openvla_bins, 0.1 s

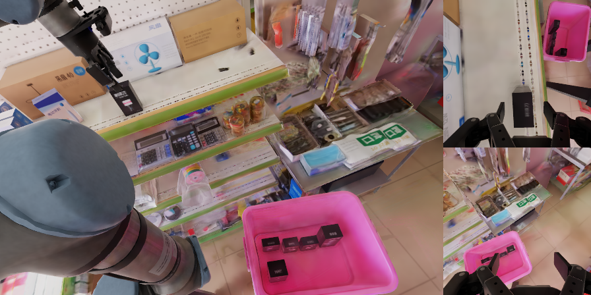R 463 6 312, 28 10 95, 94 15 -30, 88. L -303 -193 645, 32 52 79, 26 76 -60, 66. Camera 463, -16 -58 -80

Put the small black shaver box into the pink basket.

128 128 128 128 128 128 255 129 131 132 128 128 128 194
